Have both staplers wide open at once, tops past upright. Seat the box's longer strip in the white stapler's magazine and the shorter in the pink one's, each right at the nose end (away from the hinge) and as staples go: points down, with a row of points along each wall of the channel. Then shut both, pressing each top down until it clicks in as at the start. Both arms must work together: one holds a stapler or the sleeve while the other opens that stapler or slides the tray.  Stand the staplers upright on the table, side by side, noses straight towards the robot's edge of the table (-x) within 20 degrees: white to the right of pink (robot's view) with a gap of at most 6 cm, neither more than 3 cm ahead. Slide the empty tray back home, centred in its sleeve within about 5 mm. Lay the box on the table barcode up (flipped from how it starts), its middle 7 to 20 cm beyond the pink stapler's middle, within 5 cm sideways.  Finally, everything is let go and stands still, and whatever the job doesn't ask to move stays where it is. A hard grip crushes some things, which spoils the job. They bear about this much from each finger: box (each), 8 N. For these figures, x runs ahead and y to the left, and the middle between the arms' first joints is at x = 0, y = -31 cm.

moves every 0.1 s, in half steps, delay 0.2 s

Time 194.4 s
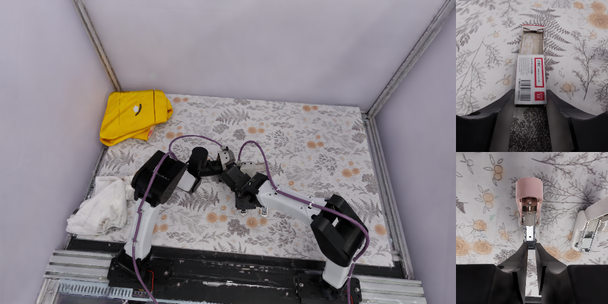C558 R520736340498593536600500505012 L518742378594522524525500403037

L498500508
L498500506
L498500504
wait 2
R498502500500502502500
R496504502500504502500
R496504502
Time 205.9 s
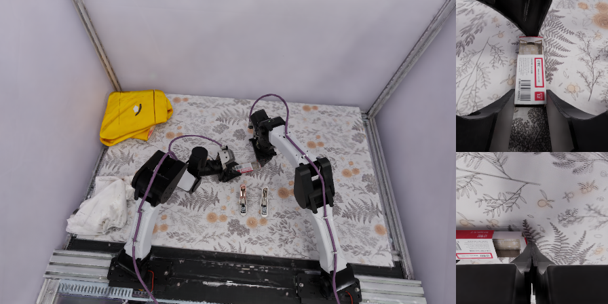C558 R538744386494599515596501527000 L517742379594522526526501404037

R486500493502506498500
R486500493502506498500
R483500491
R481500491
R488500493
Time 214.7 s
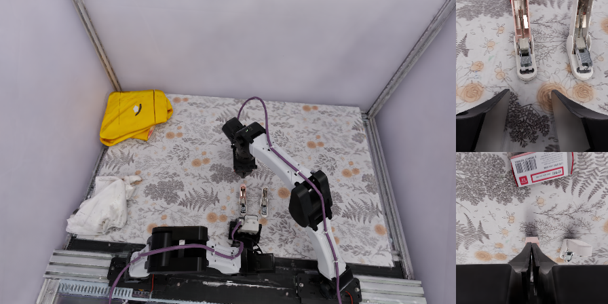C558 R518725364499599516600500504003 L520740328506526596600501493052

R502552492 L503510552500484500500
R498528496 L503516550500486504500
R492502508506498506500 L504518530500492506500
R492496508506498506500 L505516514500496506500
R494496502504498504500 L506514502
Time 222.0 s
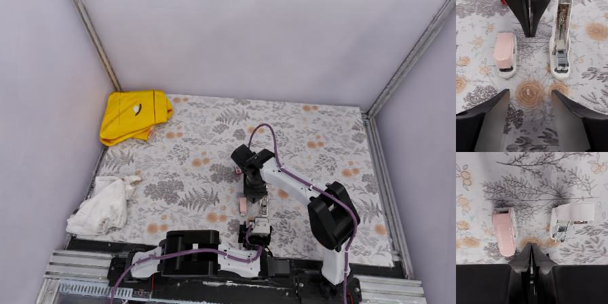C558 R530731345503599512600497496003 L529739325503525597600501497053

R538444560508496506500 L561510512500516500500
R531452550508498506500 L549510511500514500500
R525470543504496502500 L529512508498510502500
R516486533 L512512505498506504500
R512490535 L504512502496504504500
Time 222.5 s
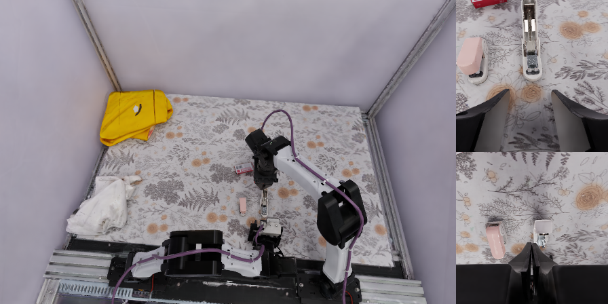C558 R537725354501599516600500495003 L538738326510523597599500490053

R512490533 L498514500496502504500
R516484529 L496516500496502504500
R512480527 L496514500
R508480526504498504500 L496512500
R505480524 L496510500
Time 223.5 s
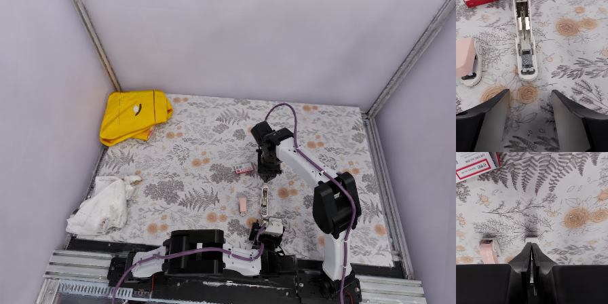C558 R539728362501599514600499497003 L539740327511525596599502488053

R499476510
R501478510
R500480508
R502486504
R502490500
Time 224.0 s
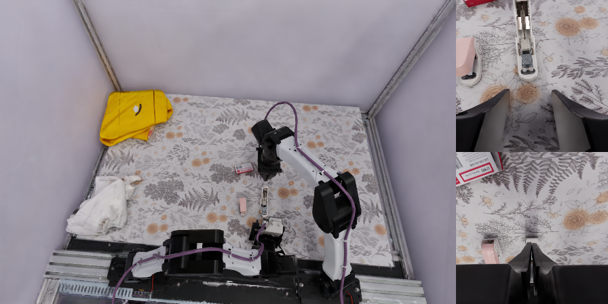C558 R539726363500599515600500497003 L539740327511525596599502488053

R500494498
R500496498
R500496500
R498496500
R498496500
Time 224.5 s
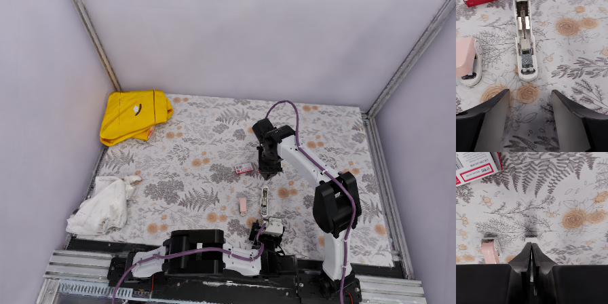C558 R540726363500599515600500497003 L539740327511525596599502488053

R500496500
R500496500
R500496500
R500496500
R500496500
R498504502 L501502510500498500500
R496510502 L501504520500496500500
R498530498 L500508536500490500500
R499548490 L503510548500488500500
R499544490 L509506550500488498500
R496524498 L515498547500490498500
R491504511508500504500 L514498529498494498500
R491500511506500504500 L515498513
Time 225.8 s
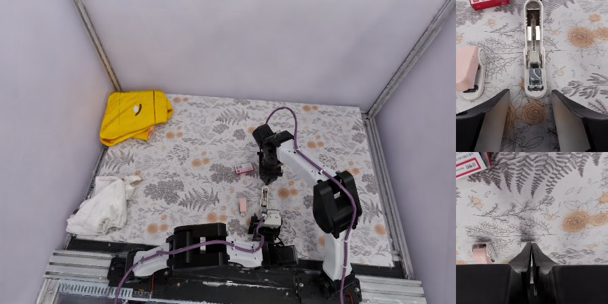C558 R541732361501599513600499497003 L537742335503524597600502496053

R494500504 L514498501
R496500502 L516498497
L516498497
L514498497
L508498498
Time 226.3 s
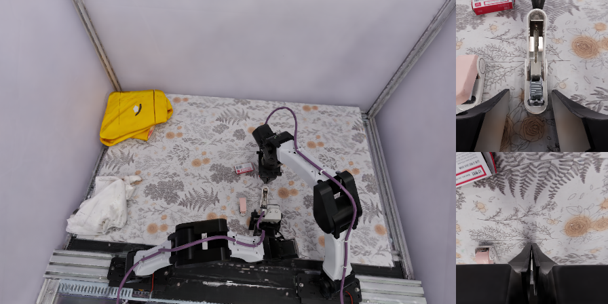C558 R540732362500599516600500498003 L538742337502524597600501498053

hold
L500498498500500502462
L500498498502500502462
L500498500502500500472
L500498500502500500489
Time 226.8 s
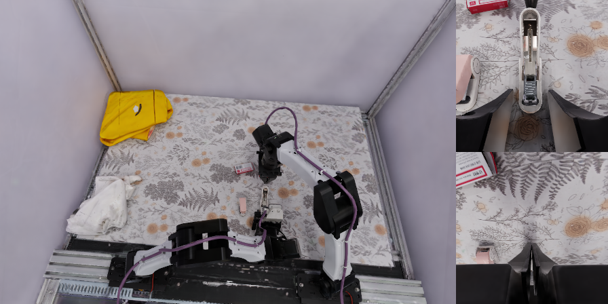C558 R540732362500599516600501498003 L539742337502526597600502497027

L500498502502500500489
L500498500502500498489
R499498484
R498496470
R497486450
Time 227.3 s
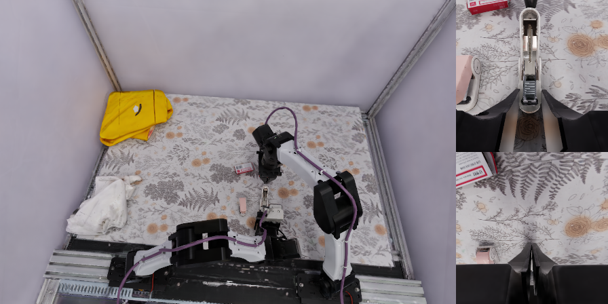C558 R540732362500599516600501498003 L539742337502526597600502497027

R492476440
R490478430
R490488428 L496500500
R492508434 L494500500
R493522446 L494500500
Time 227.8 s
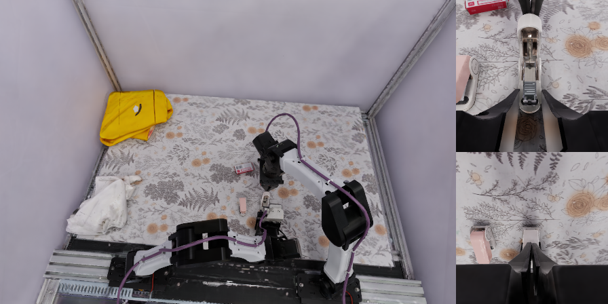C558 R540728352499599516600501499003 L539742337503525597600501497027

R494528460 L494500502
R495520480
R496520492
R496518496
R498522494
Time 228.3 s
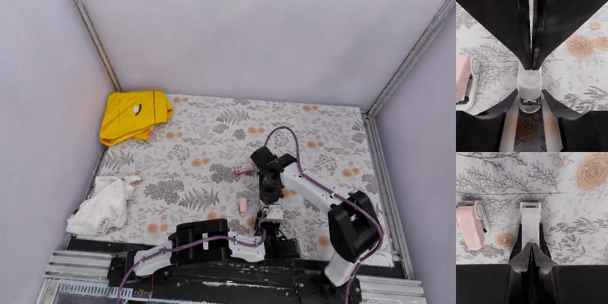C558 R539731341499599515600501499003 L539742337503525597600500497027

R498520492
R498520496
R500522494
R502526492
R501526490
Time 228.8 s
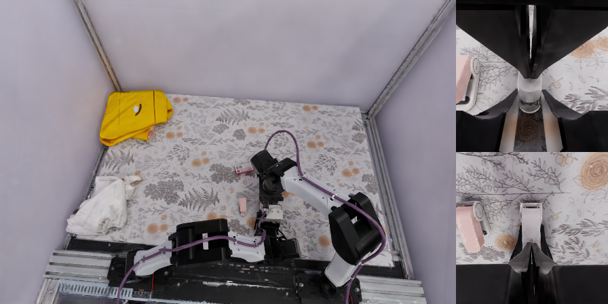C558 R539733340498599516600503498003 L539742337503525597600501497027

R502522492498502494500
R502514498
R500512500
R500512500
R500512500
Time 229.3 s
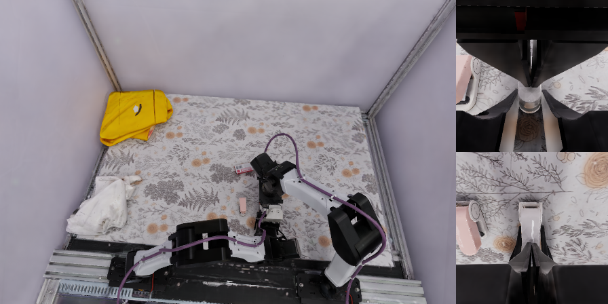C558 R539735339498599516600502498003 L539742337503525597600501497027

R500512498
R502512500
R502512500
R502510500
R500510500
R500506500
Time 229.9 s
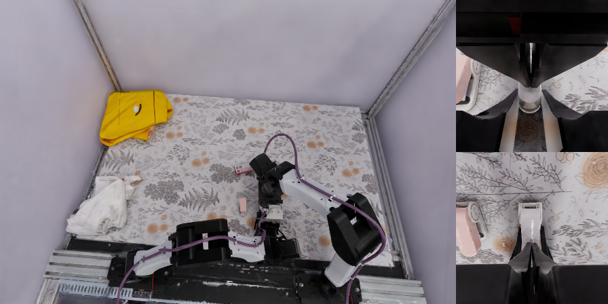C558 R539735339499599517600501497003 L539742337503525597600501497027

hold
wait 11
R504492498
R506484496
R506466496
R506448496
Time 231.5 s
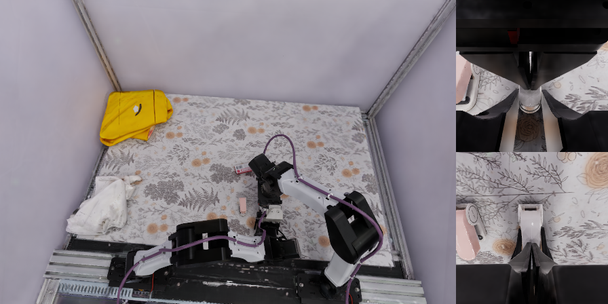C558 R539736338500599516600500497003 L539742337503525597600501497027

R508442506498500500500
R511444513494500500500
R510444535490498501500 L502496500
R511452547488498501500 L502494500
R511468545482498499500 L502492500
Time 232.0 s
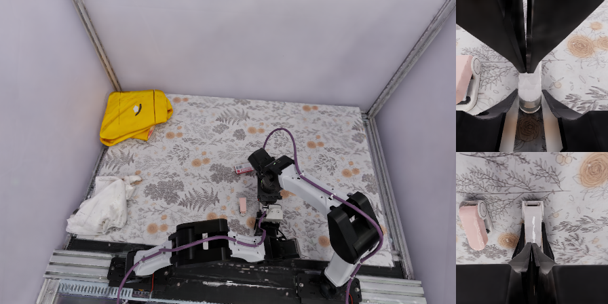C558 R538729341500599517600500497003 L539742337503525597600501497027

R514482527480498499500 L504490500
R511484511480496499500 L506488500
R510484503484496501500 L508488500
R508486496488496501500 L502488500500502496490
R509492489490496501500 L498488500500504494490
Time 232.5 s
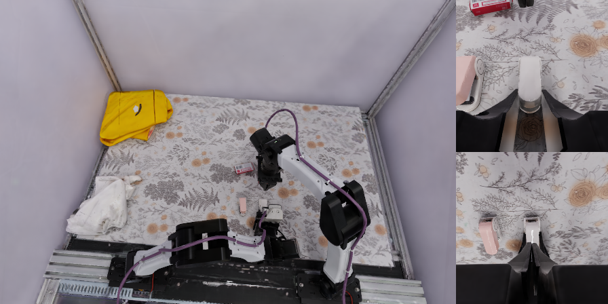C558 R538723353500599512600500496003 L538742337502525597600504497027

R507496486490498501500 L492488498500506494490
R505496488492498500500 L500488498499506490490
R506496492494500502500 L510494499499506488490
R504496492494500502500 L516498501499506486490
R504496494 L516500501499504486490
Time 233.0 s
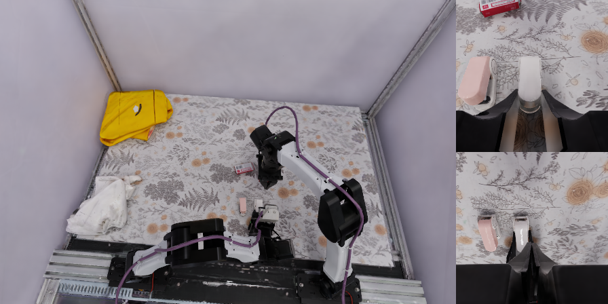C558 R539723352501599510600500497003 L533742337502525597600508496027

R504496496 L518500499499504486490
L518500499497502488490
L518500499497502488490
L518500499497502490490
L518500499497502490490
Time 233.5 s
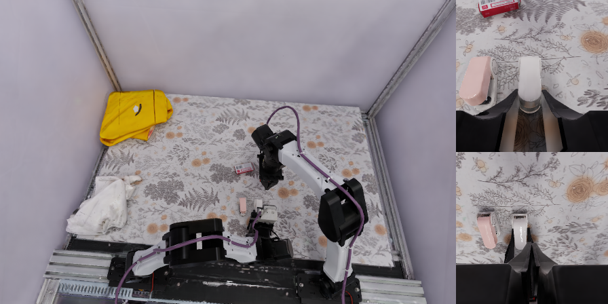C558 R539723352500600508600501497003 L533742337504524597600506494027

L518500499497502490490
L518500499497502490490
L516500499497502490490
L514500499500502492490
L510500499500502494490
L506500502
hold
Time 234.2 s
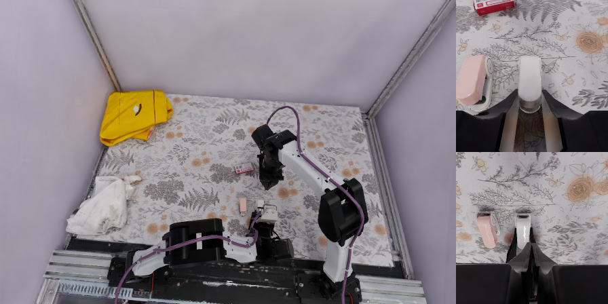C558 R539723352499600508600501497003 L535742337506525597600503493027

hold
L494500502
L494500502
L494500502
L494500502
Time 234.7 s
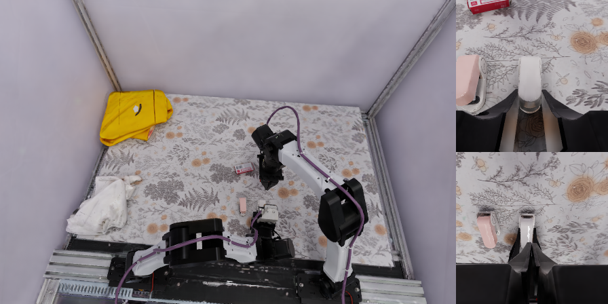C558 R539723352499600508600501497003 L536742337507526596600500492027

L494500502
L494500502
L494500502
L494500502502498500527
L494500502502498500527
L496500500502498500523
hold
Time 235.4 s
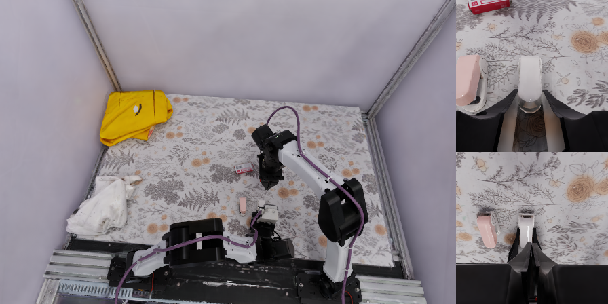C558 R539723352499600508600501497003 L536742337507525596600501492051

hold
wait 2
R506492502 L498500492
R512482501 L493498486
R523462511 L490494471
R531448518 L486492463
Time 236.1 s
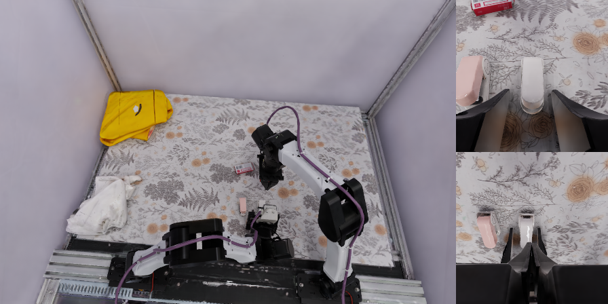C558 R539722352499600508600501497003 L535742337506525597600501493052

R531444518 L488488459
R527454514 L495484456
R522466507496496498500 L500480460
R516474505494494498500 L506478464
R514486505494496498500 L508476465
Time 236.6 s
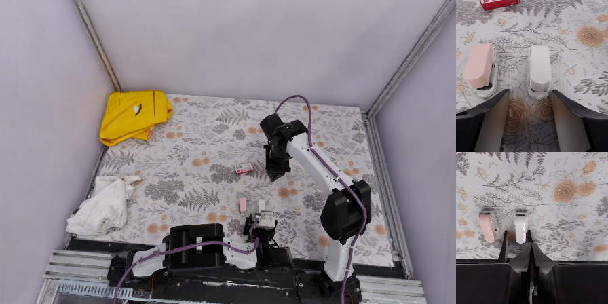C558 R544713356499599510600502496003 L533742332505523597600502494052

R512496503492496496500 L510474471
R510502501492498496500 L511476475
R508502504492498496500 L509476477
R508500506494498498500 L511476477
R508500508494498498500 L511478477
